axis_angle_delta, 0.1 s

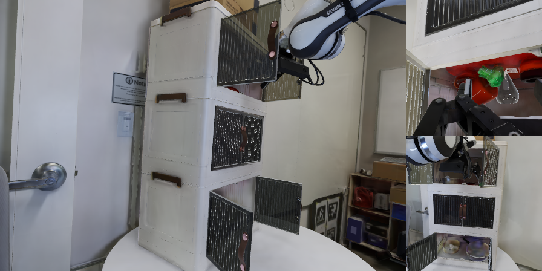R 774 -90 631, 80 -9 -59, 14 99 4, 75. Camera 154 571 440, 82 -57 -2, -57 -82 6

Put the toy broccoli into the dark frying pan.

position: 3.0 0.3 -0.3; rotation: 0.25 -0.59 0.77 2.5; gripper: 7.5
